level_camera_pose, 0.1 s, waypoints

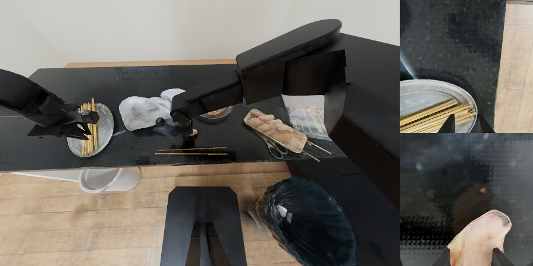R -61 441 259, 1 100 6, -2 -6 100, 29. L -371 317 173, 0 100 -2, 4 -2 -100, 17. Base. Camera 478, 0 87 50, 100 0 0
R485610315501600506498494600029 L407579293500600498504498400017 B500500500

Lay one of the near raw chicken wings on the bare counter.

R485612315502600509495491599023 L407579293500600498505498400018
